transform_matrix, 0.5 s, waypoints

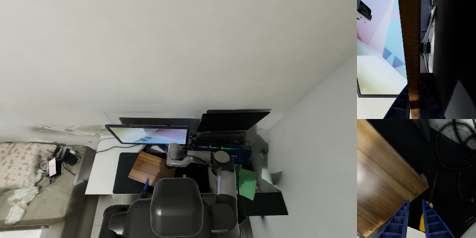R 305 -15 122, 0 1 -100, 47 -88 -1, 20. L 220 181 74, 99 -17 0, 0 0 -100, 11. Camera 76 -38 1239, 48 -1 -87, -2 -100 0
right matrix: 0.881 0.473 0.000 0.305 0.473 -0.881 0.007 -0.015 0.004 -0.006 -1.000 0.122; gripper: 0.020
left matrix: -0.167 0.002 0.986 0.220 -0.986 0.000 -0.167 0.181 -0.001 -1.000 0.002 0.074; gripper: 0.011

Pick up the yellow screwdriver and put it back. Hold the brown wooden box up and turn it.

right matrix: 0.881 0.474 0.001 0.303 0.474 -0.881 0.007 -0.017 0.005 -0.006 -1.000 0.114
left matrix: -0.157 -0.005 0.988 0.221 -0.988 0.002 -0.157 0.185 -0.001 -1.000 -0.005 0.071; gripper: 0.000
